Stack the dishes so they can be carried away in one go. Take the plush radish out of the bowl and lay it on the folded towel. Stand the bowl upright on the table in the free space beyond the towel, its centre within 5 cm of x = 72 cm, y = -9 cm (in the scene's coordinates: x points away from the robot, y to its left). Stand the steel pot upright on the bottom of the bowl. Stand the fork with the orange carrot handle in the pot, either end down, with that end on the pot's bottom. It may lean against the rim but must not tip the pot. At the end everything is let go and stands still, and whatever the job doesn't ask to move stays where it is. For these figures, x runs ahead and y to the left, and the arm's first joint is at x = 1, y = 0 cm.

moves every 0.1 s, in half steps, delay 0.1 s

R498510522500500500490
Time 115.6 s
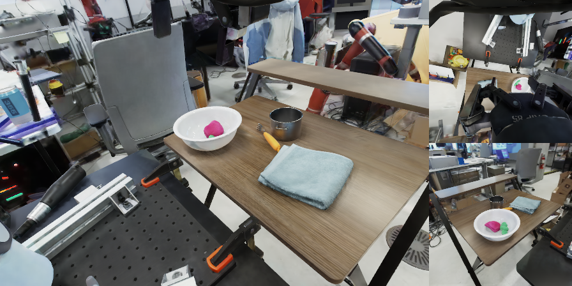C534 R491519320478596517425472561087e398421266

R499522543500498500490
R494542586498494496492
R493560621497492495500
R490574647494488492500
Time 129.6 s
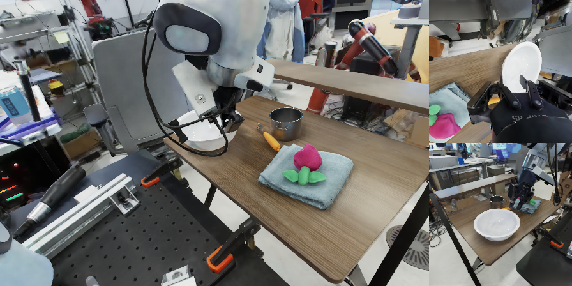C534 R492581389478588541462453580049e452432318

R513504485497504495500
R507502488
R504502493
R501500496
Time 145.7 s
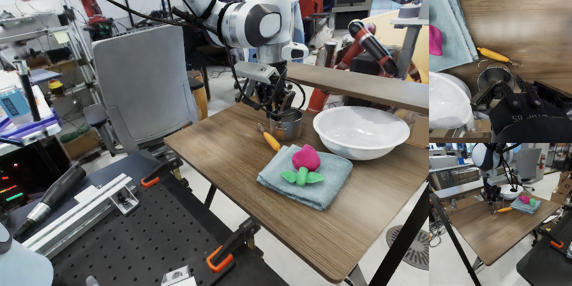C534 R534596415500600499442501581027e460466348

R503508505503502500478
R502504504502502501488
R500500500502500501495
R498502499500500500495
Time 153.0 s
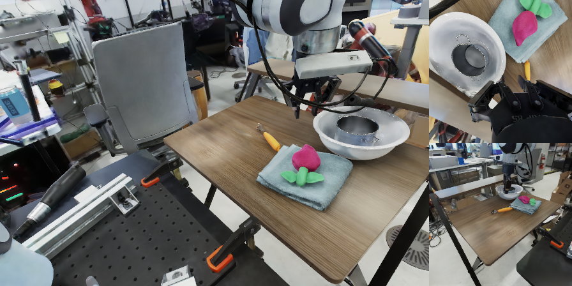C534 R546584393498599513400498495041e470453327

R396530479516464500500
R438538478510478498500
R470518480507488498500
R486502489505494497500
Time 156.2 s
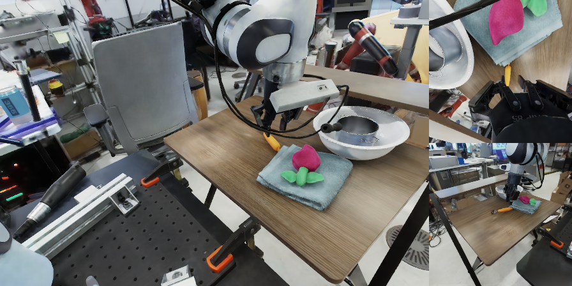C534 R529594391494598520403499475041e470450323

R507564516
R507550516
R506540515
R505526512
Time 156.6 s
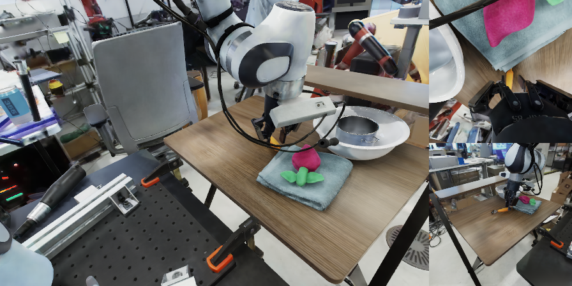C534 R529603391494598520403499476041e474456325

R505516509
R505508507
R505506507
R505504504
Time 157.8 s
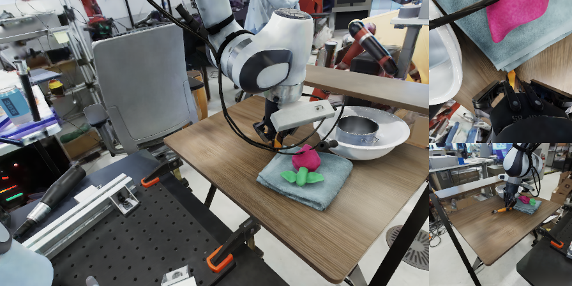C534 R530605393495598521403500475020e474458327

R498494496
R498494496
R498494496
R498496496
R497496495
R497496495
R497496495
R497496495
R495496496
R495496496
R494496498
R494496498
R496496499
R497496500
R499496502
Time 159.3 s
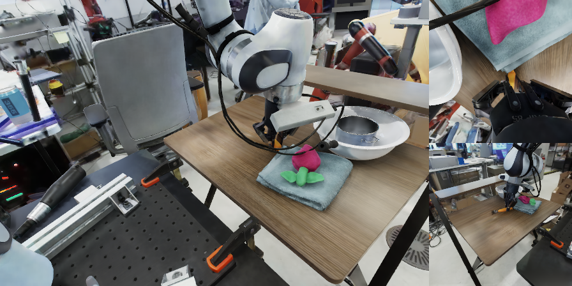C534 R530605393495598521403500475020e474458326

hold
hold
hold
hold
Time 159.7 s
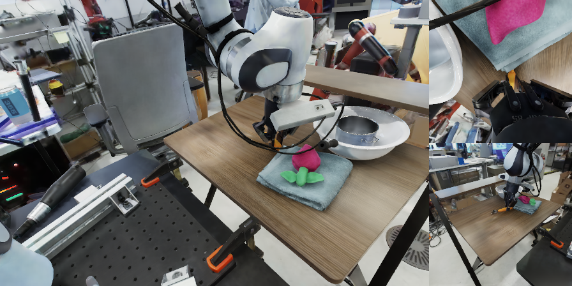C534 R530605393495598521403500475020e474457326

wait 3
R497476503
R498452506
R504406508493498496490
R508368506484498492490
R532344490468498482490
R551336472458498473490
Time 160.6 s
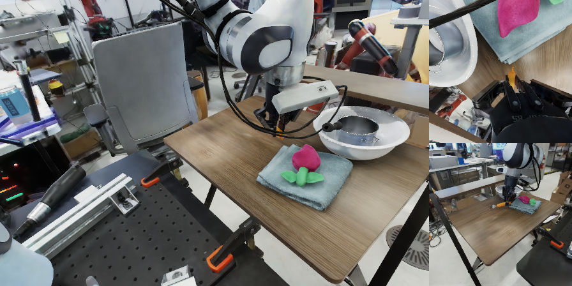C534 R533590394499599516404504471020e468450326

R582356451453496466490
R607382435450498464490
R633412423450498464490
R648434420448498462490
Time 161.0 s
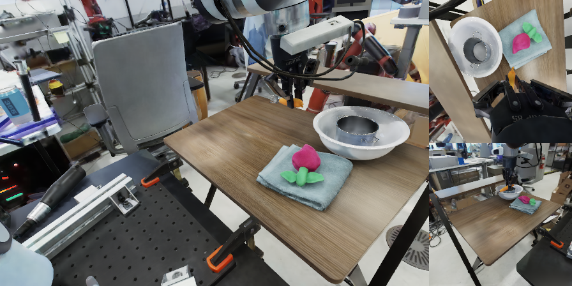C534 R544571386514599496407512465020e458442328

R656444424448496462490
R661450430449496461490
R656464442454496462490
R651474448455496463490
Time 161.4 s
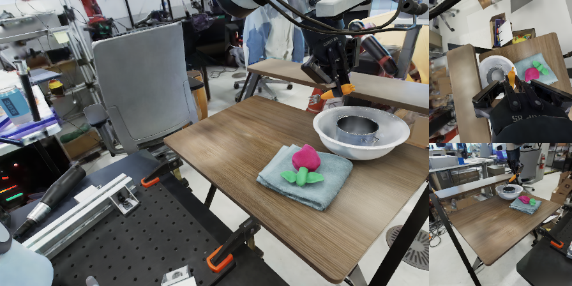C534 R568559369534589470412519456020e458444331

R622506468466498472490
R594530487475500480490
R559568513486502486490
R537594530492502488490
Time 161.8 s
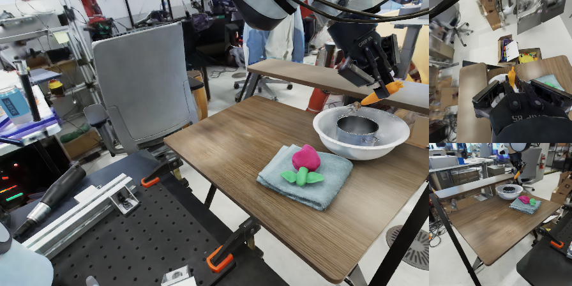C534 R580561362542581460415521452020e462451335

R524600543495502491490
R521596551498500490490
R519578552498500490490
R519562552500500490490
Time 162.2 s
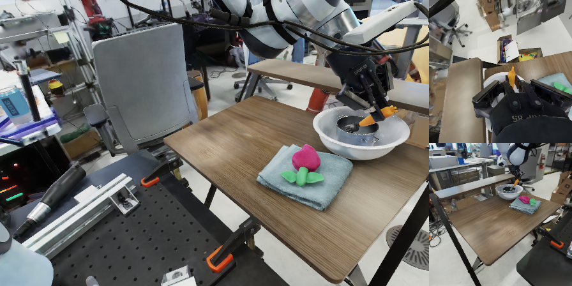C534 R581575363543580457415520452020e465460340

R517548548502500491490
R517538545502500491490
R517526540501500493490
R516518534502500494490
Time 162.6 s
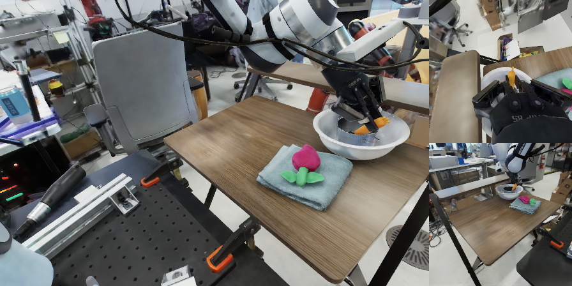C534 R581582366544579457415521451020e466466342

R514512530502500494490
R511510527502502494490
R511510527
R511510527
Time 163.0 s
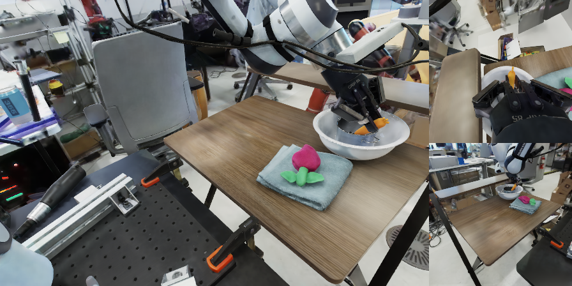C534 R582582367544579457415521451020e466467343

R509510523
R506508518
R502504510
hold
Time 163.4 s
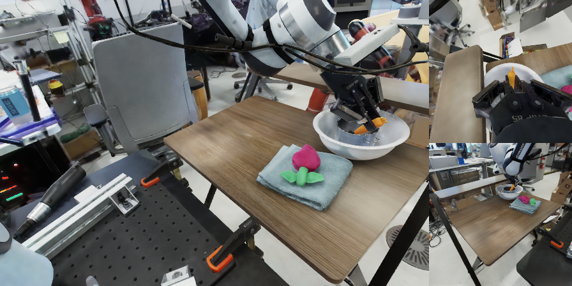C534 R583584370546578458416524452020e467469344

R500496497
R498494493
R498496493
R497496495
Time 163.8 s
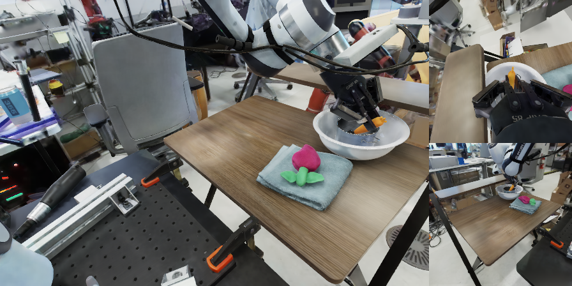C534 R583584370546578458416524452020e467470344

R498496496
R497496497
R497496497
R497498500
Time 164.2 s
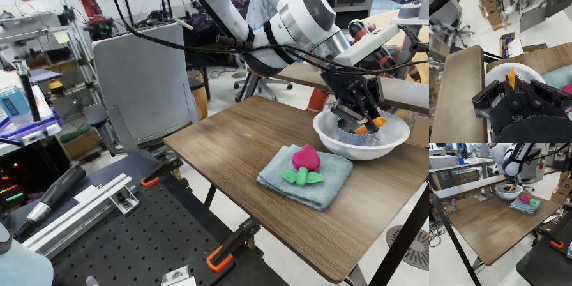C534 R583584370546578457415524452020e467470344

R497498500
R497498500
R497498500
R497498500
R497498500
R498498499
R498498499
R498498499
R498496499499498502514
R497496497499498502512
R496496499500498500512
R496496499500500500505
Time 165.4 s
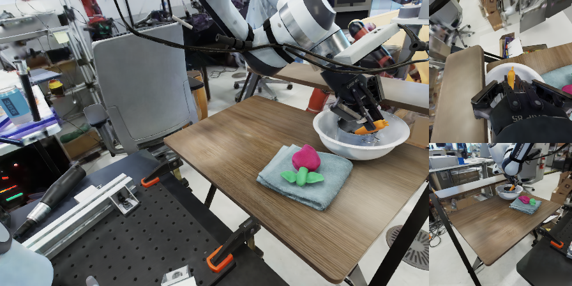C534 R583583370546578457415524452029e467470344

R490482502
R485468506
R473436514
R460412517
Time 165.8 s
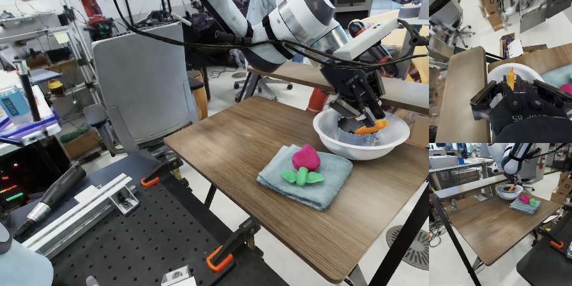C534 R583580371546578457416524452031e466468344

R447400514500498503540
R438398506500498503540
R440420495500500503540
R446442487500500503540
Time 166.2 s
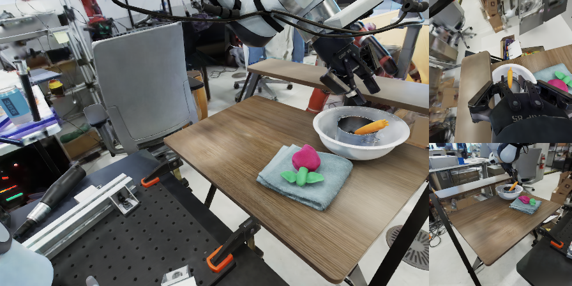C534 R578566375546578458416524452047e461459343

R463470482499498502535
R477490484499498502526
R489500485498498499516
R496502489497496497507
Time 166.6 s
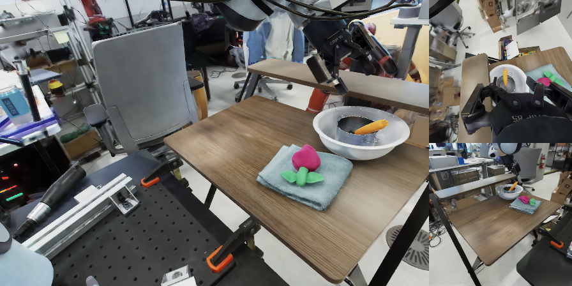C534 R572560374544579458415523453087e457452341

R501500493
R503498497
R503498500
hold
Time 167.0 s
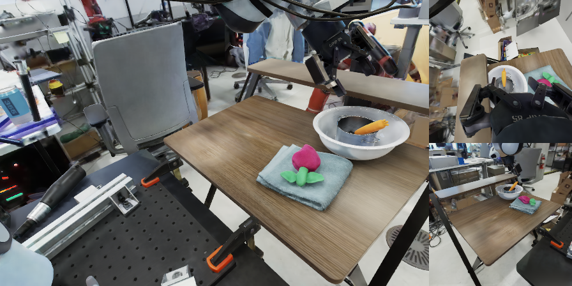C534 R572560373545578457415522452087e456452341

hold
hold
hold
hold
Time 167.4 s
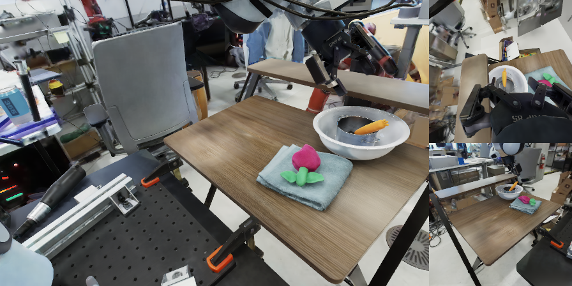C534 R572560373546578458416523451087e456451341

hold
hold
hold
hold
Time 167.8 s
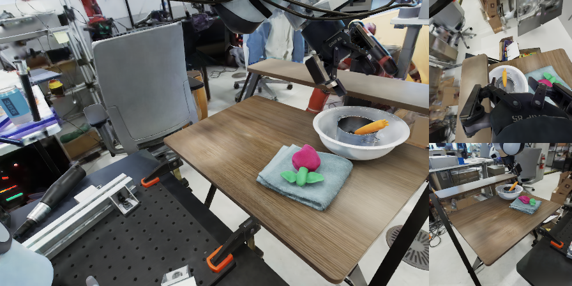C534 R572560373546578458416523451087e456451340

hold
hold
hold
hold
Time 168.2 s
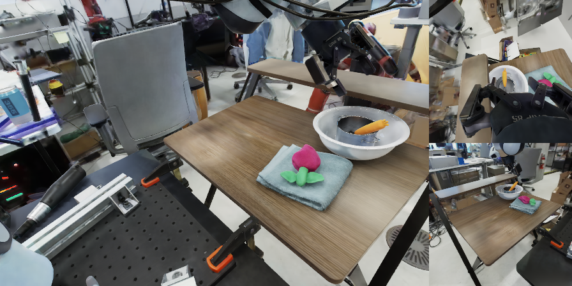C534 R572560373546578458416523451087e456451340

hold
hold
hold
hold
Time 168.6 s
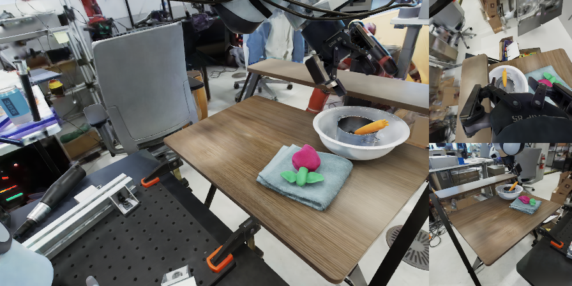C534 R572560373546578458416523451087e456451340

hold
hold
hold
hold
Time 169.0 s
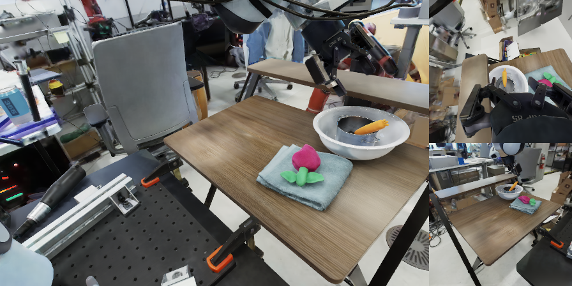C534 R572560373546578458416523451087e456451340

done
